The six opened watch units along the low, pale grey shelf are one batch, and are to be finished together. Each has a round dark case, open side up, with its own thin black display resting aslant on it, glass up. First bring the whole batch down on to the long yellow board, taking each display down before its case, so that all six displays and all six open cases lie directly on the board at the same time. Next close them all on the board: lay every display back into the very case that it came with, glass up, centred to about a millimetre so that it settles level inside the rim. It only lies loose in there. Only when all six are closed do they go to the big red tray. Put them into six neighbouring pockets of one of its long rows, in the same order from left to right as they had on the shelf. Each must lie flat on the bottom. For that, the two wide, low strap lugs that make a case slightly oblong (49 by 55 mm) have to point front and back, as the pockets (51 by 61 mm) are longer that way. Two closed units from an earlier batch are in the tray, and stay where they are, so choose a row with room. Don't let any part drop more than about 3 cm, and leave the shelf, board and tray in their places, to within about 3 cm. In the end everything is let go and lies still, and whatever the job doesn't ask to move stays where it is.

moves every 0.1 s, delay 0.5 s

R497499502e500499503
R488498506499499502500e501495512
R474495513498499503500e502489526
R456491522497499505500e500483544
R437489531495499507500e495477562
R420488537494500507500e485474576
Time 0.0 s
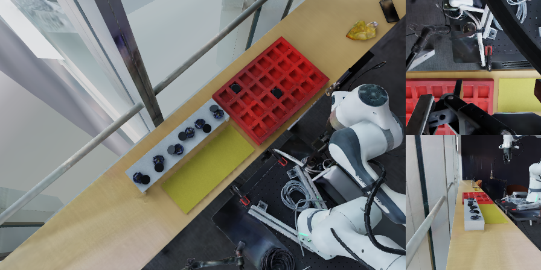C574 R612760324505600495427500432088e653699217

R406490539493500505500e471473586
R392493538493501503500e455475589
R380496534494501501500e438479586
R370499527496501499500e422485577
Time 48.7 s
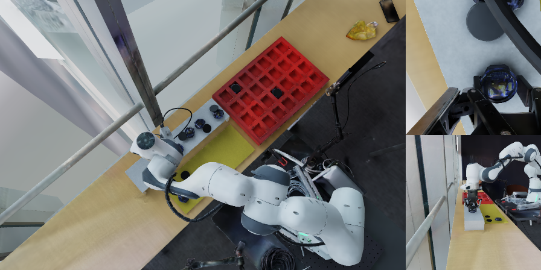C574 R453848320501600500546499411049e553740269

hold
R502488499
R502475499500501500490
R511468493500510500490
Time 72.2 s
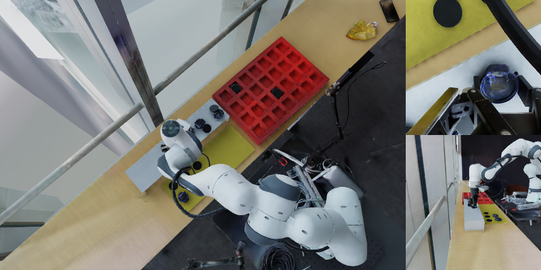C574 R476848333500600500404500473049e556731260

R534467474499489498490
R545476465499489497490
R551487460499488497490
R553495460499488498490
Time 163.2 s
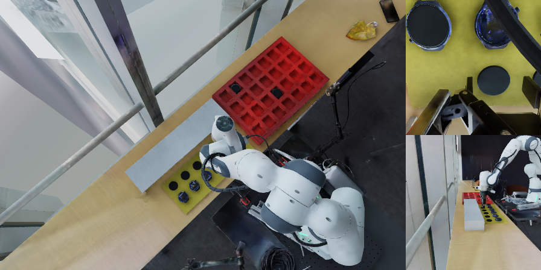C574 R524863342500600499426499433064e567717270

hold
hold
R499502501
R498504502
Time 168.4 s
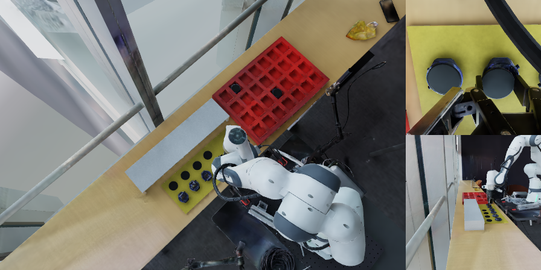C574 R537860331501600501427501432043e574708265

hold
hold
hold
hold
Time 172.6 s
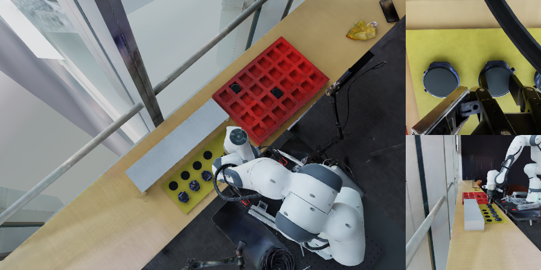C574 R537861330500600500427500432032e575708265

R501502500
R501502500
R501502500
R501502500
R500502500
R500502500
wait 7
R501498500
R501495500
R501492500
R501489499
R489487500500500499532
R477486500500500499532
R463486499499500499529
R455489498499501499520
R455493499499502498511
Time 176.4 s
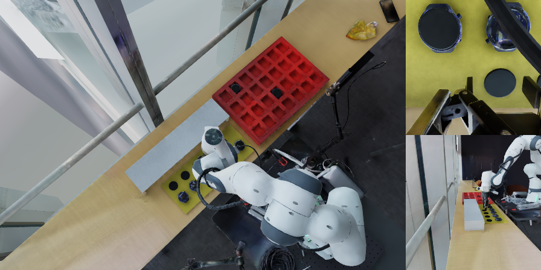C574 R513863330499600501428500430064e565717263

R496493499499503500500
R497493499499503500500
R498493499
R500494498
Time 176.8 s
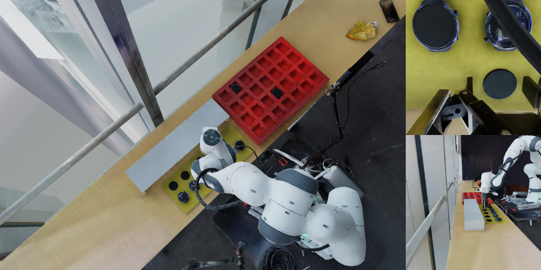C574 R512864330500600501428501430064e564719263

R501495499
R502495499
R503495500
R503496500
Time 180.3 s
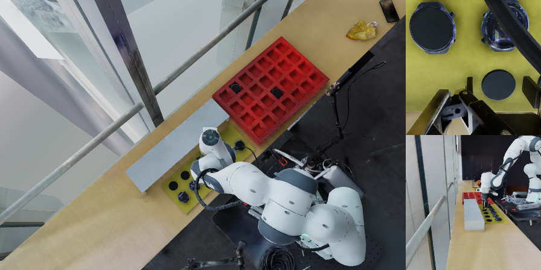C574 R512865330501600500427501432061e564719263

R501500499499500500460
hold
R501500498
R501500498
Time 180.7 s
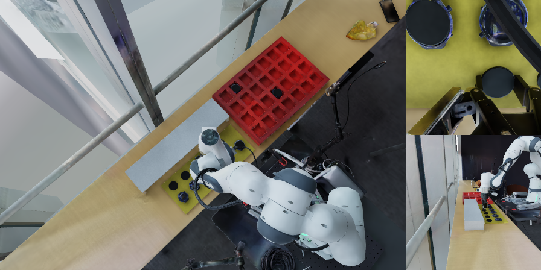C574 R511865330500600501426500432044e563719263

R501500498
R502487497
R503475496
R512470486
R521468478
R523473476
R527480472
R527486474
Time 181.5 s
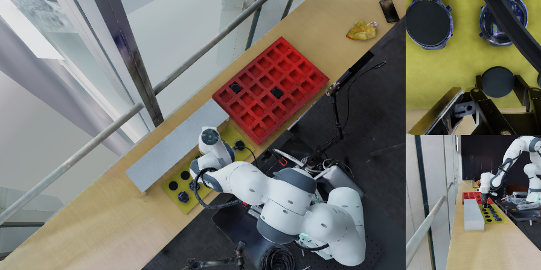C574 R510864330500600500426500433044e564718263

R527489477
R524490481
R519490487
R515492490
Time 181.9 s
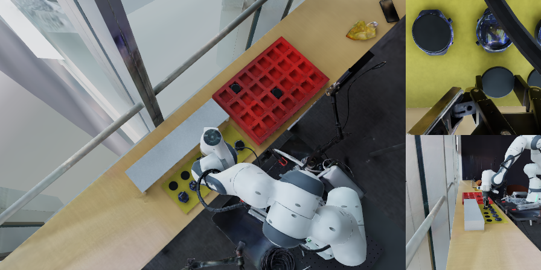C574 R513859326499600498427498432044e567714261

R513494492
R512496492
R511497492
R510497491
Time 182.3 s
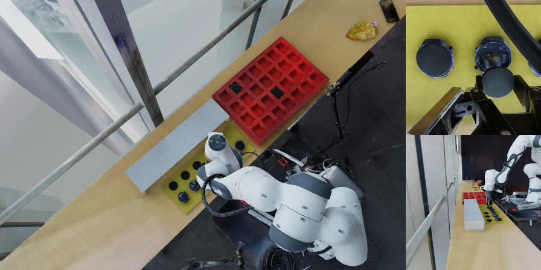C574 R518859320500600498427499432043e570711259

R509497490
R507496491
R505495493
R503493494
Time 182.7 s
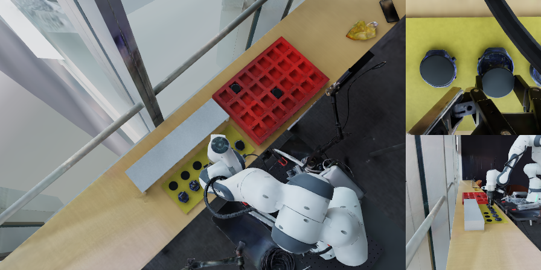C574 R521860319501600498427499432043e571710258

R503492495
R502492495
R502492495
R502493495
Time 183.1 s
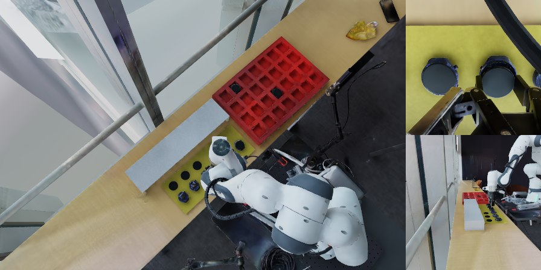C574 R523861317502600498427500431043e571710258

R502494496
R502496498
hold
hold
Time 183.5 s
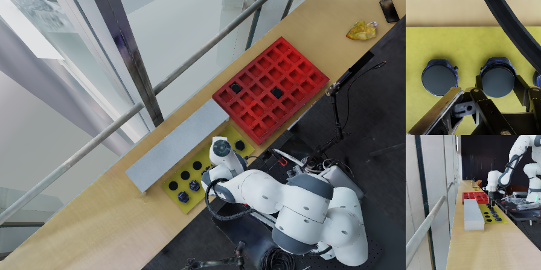C574 R523861317501600499427500431043e572709258

R500501503
R500502503
R500502503
R500502503
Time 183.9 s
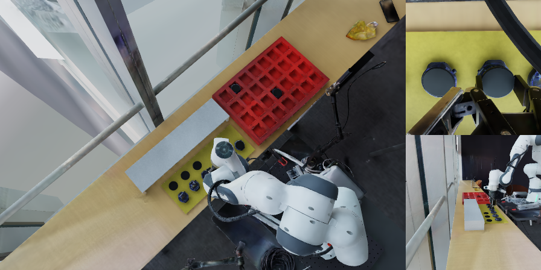C574 R523859315499600499427499432043e574708257

R500502503
R499502502
R499502502
R499502501
R500503502
R500505502
R500505502
R499505502
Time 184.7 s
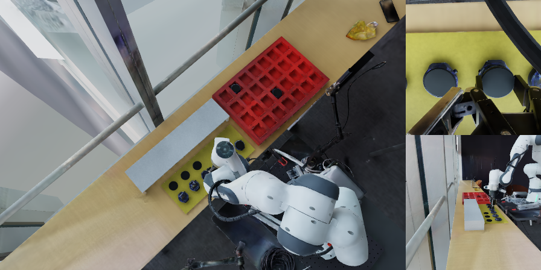C574 R523859316499600499426499432043e574708257

R498504502
R498503501
R497502501
R497502501
R497501500
R497501500
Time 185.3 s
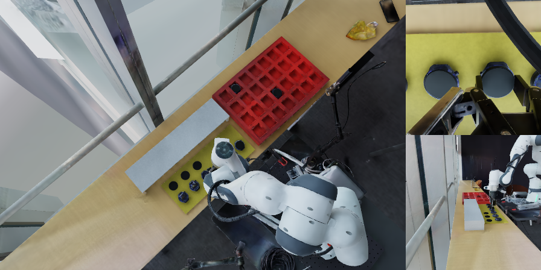C574 R524860316501600500426500432043e573708257

R498501500
R498501500
hold
hold
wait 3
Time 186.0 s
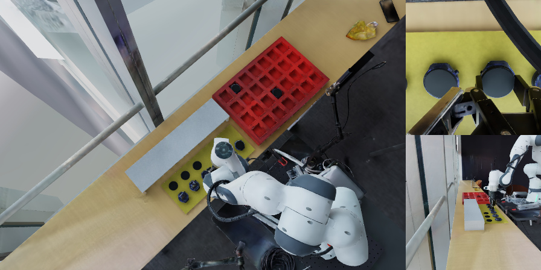C574 R524860316501600500427500432043e572709257

hold
hold
R500500500
hold
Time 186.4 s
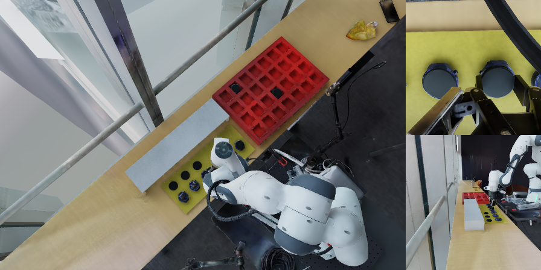C574 R523861316500600500426500433043e572709258

hold
hold
hold
hold
hold
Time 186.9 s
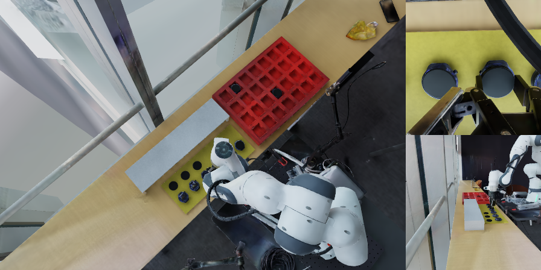C574 R523861316500600500426500433043e572709258

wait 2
R499500500500500500514
R499500500500500500508
R499499500500500500508
R500498500
R500498500500500500482
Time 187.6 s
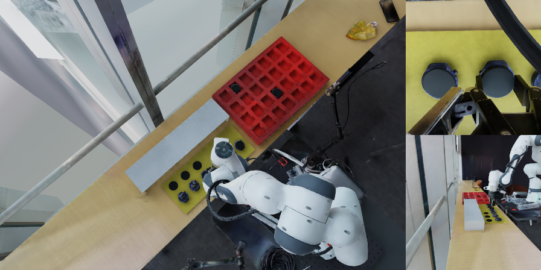C574 R523861316500600500426500432043e572709258

R500498500500500499482
R501498500500500499485
R501499500500500499494
R501501499
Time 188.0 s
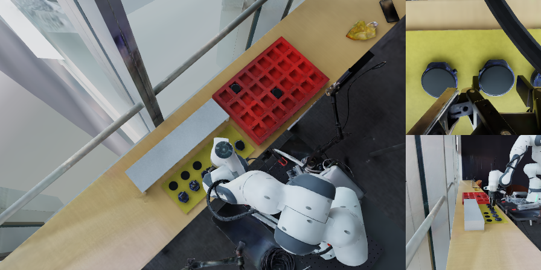C574 R523860316500600500426500432051e572709258

R502502499
R502503499
R501503499
R501503499
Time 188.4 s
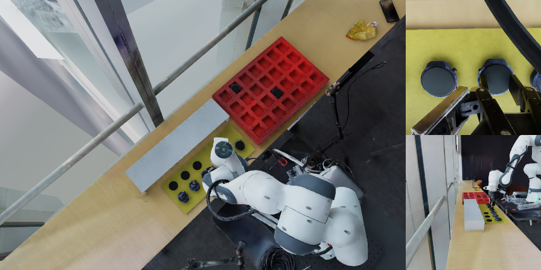C574 R523860316500600500427500432032e572709258

R500502499
hold
hold
hold
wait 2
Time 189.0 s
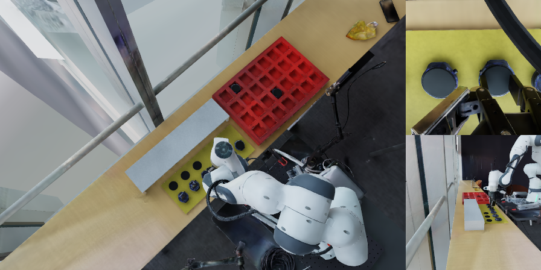C574 R523861317500600500427500432032e572709258

hold
R500498499
R500494499
R500491499
R500488499
R490488500500500500532
R479487500500501500532
R466489500499501500529
R459492501500502500520
R458496504500502499511
R471500505
R476503505
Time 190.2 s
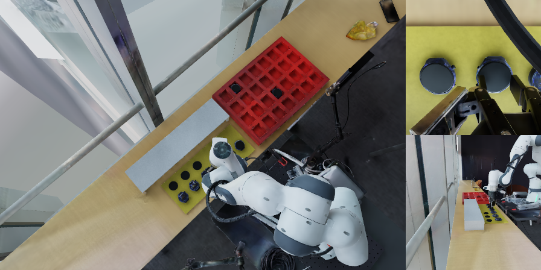C574 R520859316500600500428500431044e571709257

R479504505
R480504504
R480503503
R487502503
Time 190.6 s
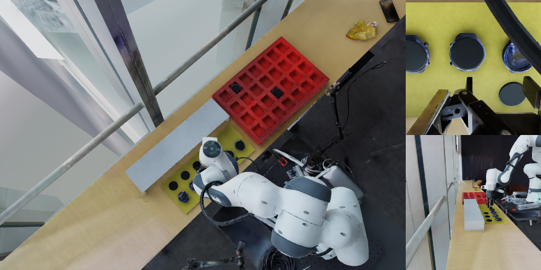C574 R508857316498600499427498431064e569712256

R491504502
R495506502
R496507502
R496508501
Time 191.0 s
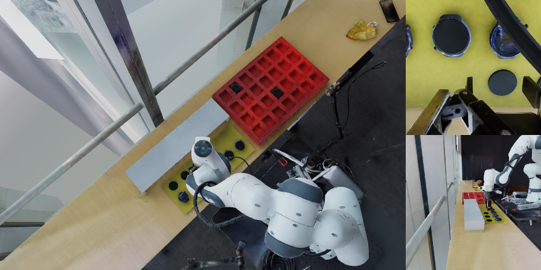C574 R502858317499600500427499431064e566715255

R496508502
R495508502
R496505502
R497502502
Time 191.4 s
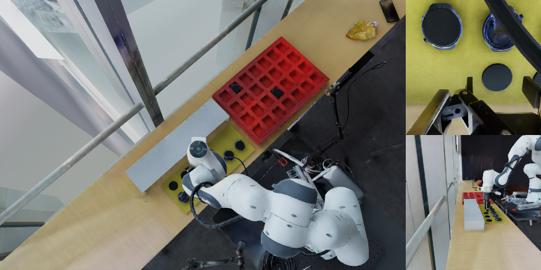C574 R499860317500600500428500431064e563718255

R498500502
R498498501
R499498501
hold
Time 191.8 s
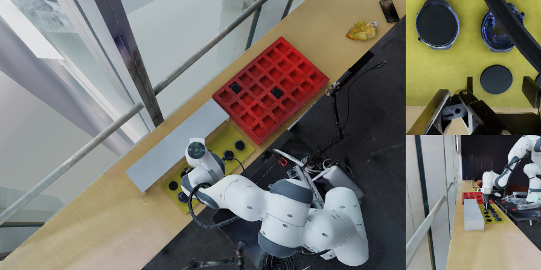C574 R498863317501600501428501431064e562720255

hold
R501499498
R501498498
R501498498
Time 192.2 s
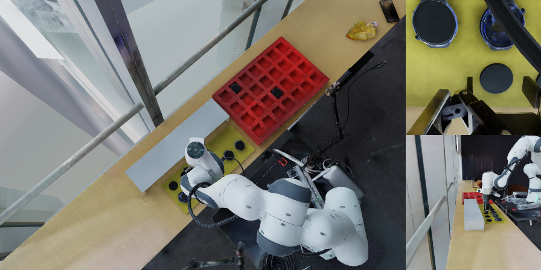C574 R498863318500600500427501432064e561721256

R501498498
R501498499
R501498499
R501498499
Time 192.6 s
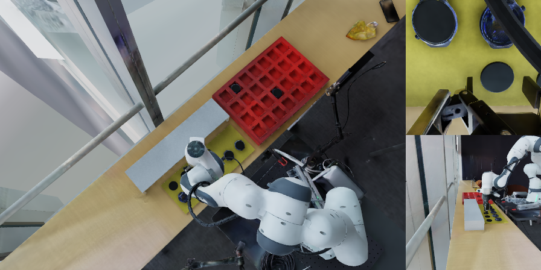C574 R497863317500600500426500432064e561721256

R501501498
R502503498
R502505498
R503506499
R503507500
R503507501
R503506501
R502506501
R502506501
R502506501
R502506502
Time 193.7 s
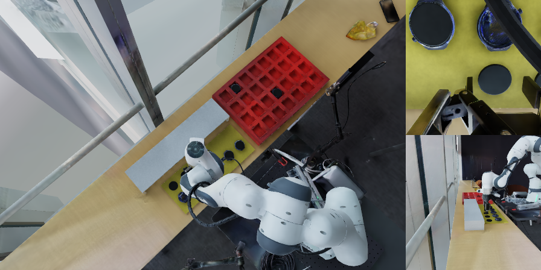C574 R498863317500600499426500432064e561721257

R502505502
R501505503501499500460
R500504503502499500460
R499503503501499500460
R499501502501499501460
R499501501501499500460
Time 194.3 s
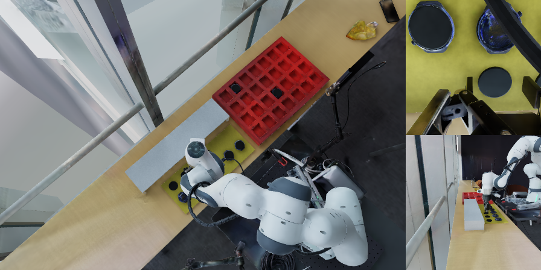C574 R498864316501600499426499433064e561721257

R500501501501499500460
R500501500500499500460
hold
hold
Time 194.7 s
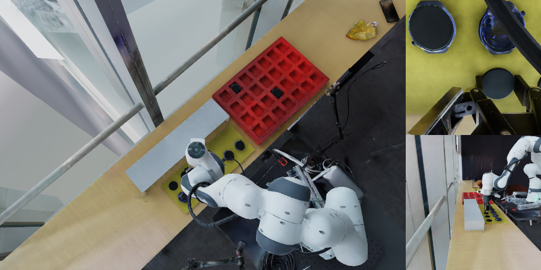C574 R498865317500600500426500433044e561721257

hold
hold
R501489499
R502477498
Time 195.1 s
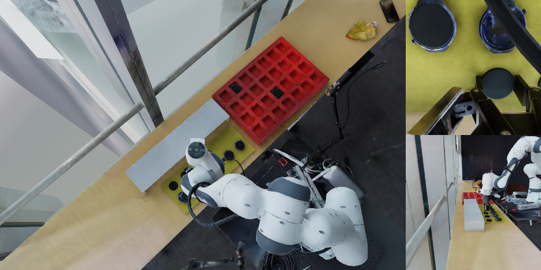C574 R498865317500600500426500432043e561721257

R510471489
R517467481
R519470479
R523476476
R523482478
R524486480
R521487482
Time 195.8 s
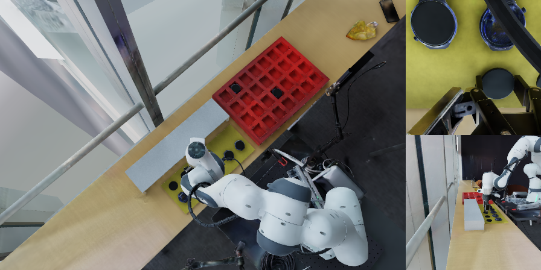C574 R498862316499600501427500432043e562719255

R516487487
R513489489
R511490491
R510492492
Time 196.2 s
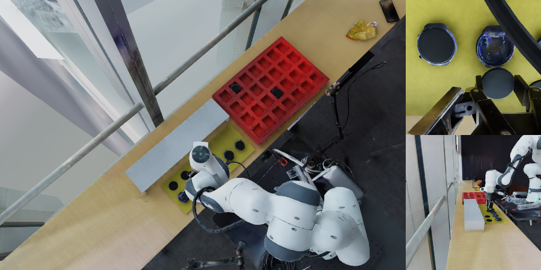C574 R503860310500600500428499431043e566715253

R509494491
R508494490
R506495489
R504493490
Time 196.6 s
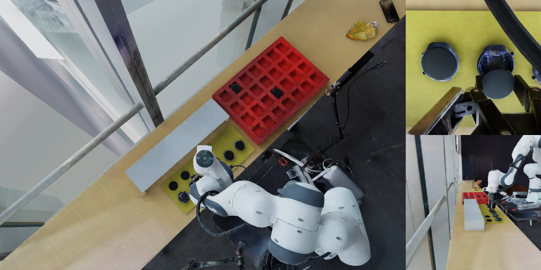C574 R507860307500600500428500431043e568713252

R502492492
R502491492499503501490
R502491492499503501490
R502491492499503501490
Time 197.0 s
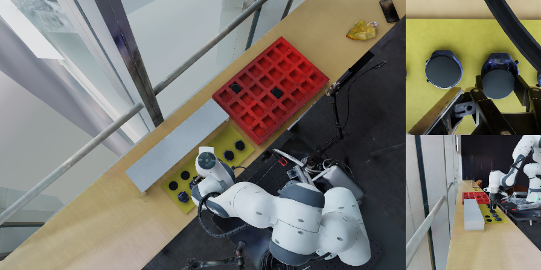C574 R509861306501600501428501430043e568713251

R502491492499503501490
R501492493
R500493495
R500495498
R500497501
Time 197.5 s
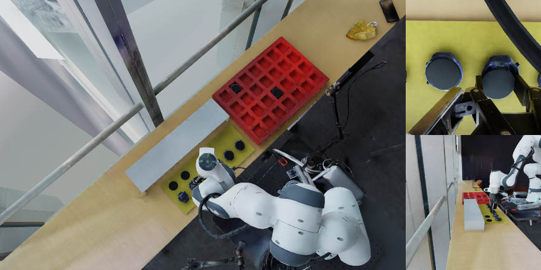C574 R509861306501600501428501431043e568712251

R500500502
R500501503
R500502503
R500502503
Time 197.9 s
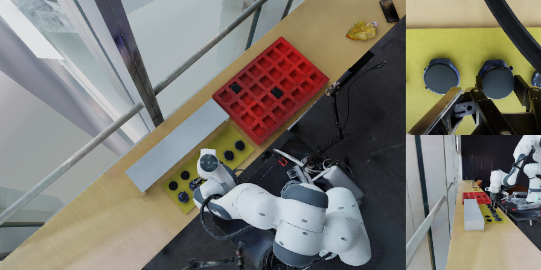C574 R509859304499600500426499432043e570711251

R500502503
R500502503
R500502503
R500502503
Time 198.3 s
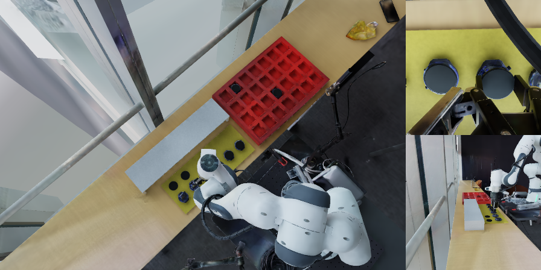C574 R509859304499600500426499432043e570710251

R500502503
R500502502
R500502502
R499501501
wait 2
R500501500
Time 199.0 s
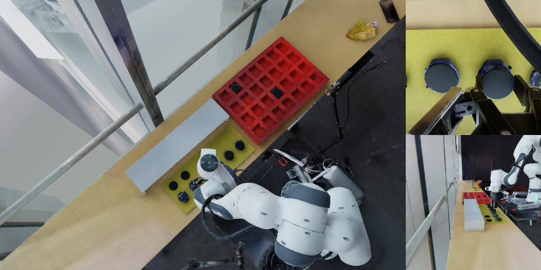C574 R510859304500600500426500432043e570710251

R501503500
R501503500
R501504499
R501503499
R500503498
R499502498
R499501498
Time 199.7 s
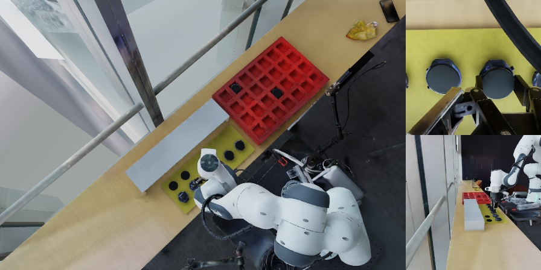C574 R510860304500600501426500432043e570710251

R499501497
R499501497
R499501497
R499501498
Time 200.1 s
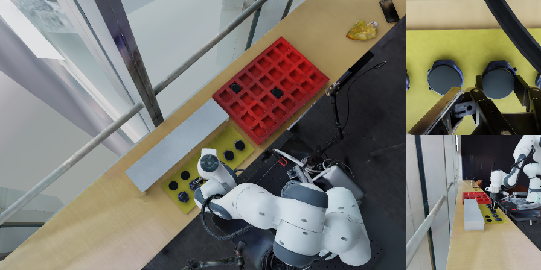C574 R511860305501600501426501432043e570711251

hold
hold
hold
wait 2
R499499499
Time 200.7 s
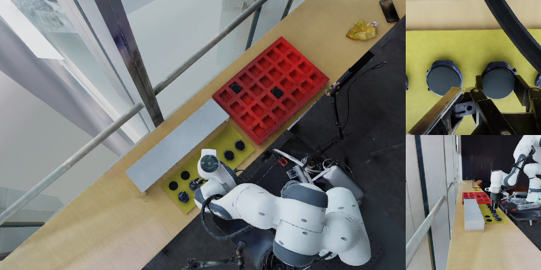C574 R510861304500600501426501432043e569711251

hold
hold
hold
R499499500
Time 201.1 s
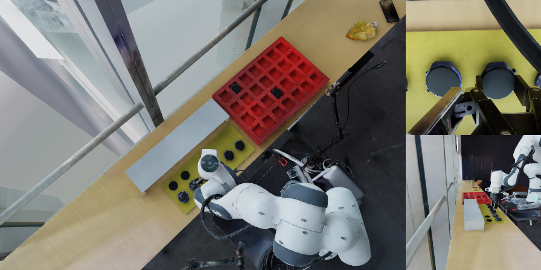C574 R510861304500600500426500433043e569711251

R499500500
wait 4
R500500499500500499514
R500500500500500499508
R500500500500500499508
hold
hold
